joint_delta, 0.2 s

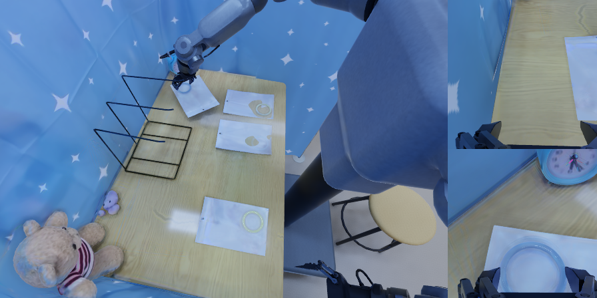R joints 12 42 -74 71 144 -1 57, 610 -412 48, 32 -32 -89, -71 -71 0, 73. L joints 156 -67 -47 -127 -25 -15 -4, 87 330 103, 76 0 -65, 0 -100 0, 89. Camera 289 319 764, 8 -49 -87, -99 -16 0

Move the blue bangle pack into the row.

R502498501502500501501496
